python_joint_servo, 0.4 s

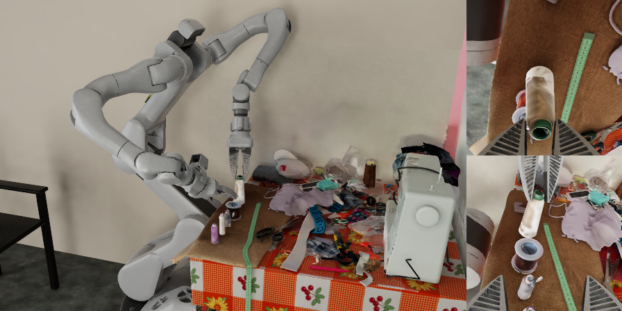R joints -128 -60 45 -111 22 32 58, 230 -251 162, 20 77 -60, 97 -5 26, 87. L joints -75 16 149 -153 69 3 -33, 230 -43 156, 12 -44 -89, 96 28 0, 30. Base. Camera 735 -1660 865, -29 89 -34, 95 31 0
right.servo_j([-2.242, -1.042, 0.789, -1.937, 0.389, 0.563, 1.005])
right.gripper.move(0.087)
left.servo_j([-1.302, 0.273, 2.595, -2.663, 1.203, 0.053, -0.572])
left.gripper.move(0.030)
base.move(0.000, 0.000, 0.000)

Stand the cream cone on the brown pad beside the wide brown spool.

right.gripper.move(0.088)
left.servo_j([-1.196, 0.223, 2.633, -2.610, 1.295, 0.087, -0.622])
left.gripper.move(0.025)
